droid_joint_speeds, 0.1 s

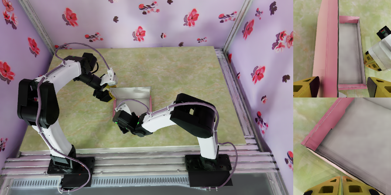R joints 69 110 55 3 24 28, 221 79 20, 57 38 -73, 55 -83 1, 0. L joints -12 102 78 -62 44 76, 305 120 140, -10 -68 -72, -99 2 12, 57. Camera -181 -34 848, 54 0 -84, -2 -100 -1

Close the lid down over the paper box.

[0.00, 0.00, 0.00, 0.00, 0.00, 0.00, 1.00, 0.00, 0.00, -0.01, 0.01, 0.00, 0.00, 0.39]
